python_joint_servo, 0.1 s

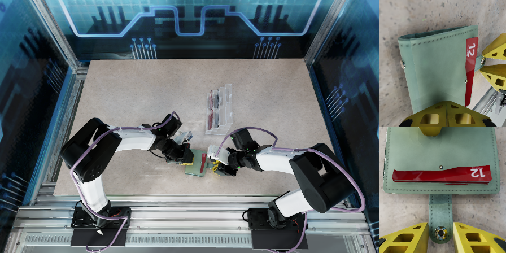R joints 29 84 25 -4 -28 -43, 197 -103 14, 12 62 -78, 98 -18 0, 21. L joints -40 104 51 -13 37 -36, 206 -5 29, -16 -65 -74, -16 -72 67, 0. Camera -169 -12 933, 51 1 -86, 1 -100 -1
right.servo_j([0.502, 1.458, 0.430, -0.062, -0.496, -0.753])
right.gripper.move(0.021)
left.servo_j([-0.706, 1.820, 0.885, -0.235, 0.650, -0.634])
left.gripper.move(0.000)

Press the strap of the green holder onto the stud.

right.servo_j([0.531, 1.405, 0.490, -0.155, -0.488, -0.723])
right.gripper.move(0.019)
left.servo_j([-0.708, 1.823, 0.892, -0.247, 0.647, -0.635])
